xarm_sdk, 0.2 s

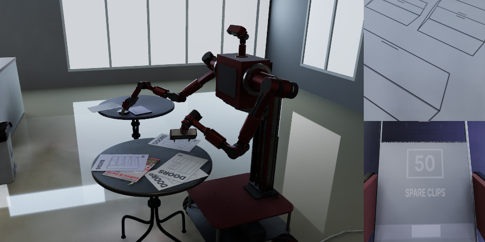R 566 -875 31, 44 -37 -82, -65 -76 0, 53. L 338 -110 52, -17 -74 -66, -97 24 -1, 87. Camera 988 1677 873, -32 -88 -34, -94 34 0
right.set_servo_cartesian([565.5, -874.8, 30.6, -179.8, -34.9, -40.3])
right.set_gripper_position(493)
left.set_servo_cartesian([338.0, -109.6, 52.3, -179.4, -49.1, -104.1])
left.set_gripper_position(804)

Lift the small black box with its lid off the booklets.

right.set_servo_cartesian([565.4, -874.9, 24.1, -179.9, -34.8, -40.3])
right.set_gripper_position(693)
left.set_servo_cartesian([338.0, -109.6, 52.3, -179.5, -49.1, -104.0])
